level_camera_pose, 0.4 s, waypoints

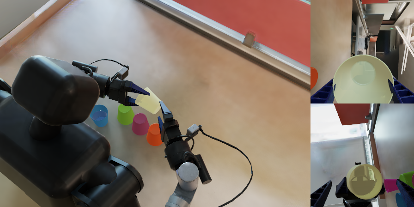R 18 1081 606, -25 7 97, -5 100 -8, 103. L -36 1079 659, 97 13 -19, 13 -99 -1, 77. Camera 1300, 0 86 51, 100 0 0
R505770401475507597495600492103 L491770415597513481513401499077

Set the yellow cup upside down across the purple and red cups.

R501770405475506597494600492103 L490770413598505483506401508067
